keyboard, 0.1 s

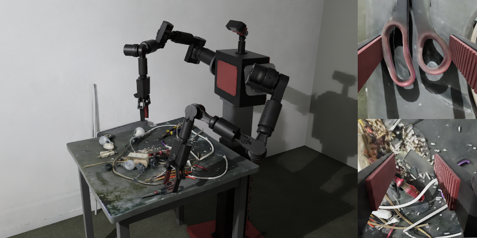R -187 644 1794, 0 100 0, 28 0 96, 44. L -40 830 1379, -27 95 -16, -53 0 85, 70. Camera 850, 0 34 94, 100 0 0

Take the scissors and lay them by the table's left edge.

R> z2 L> x9
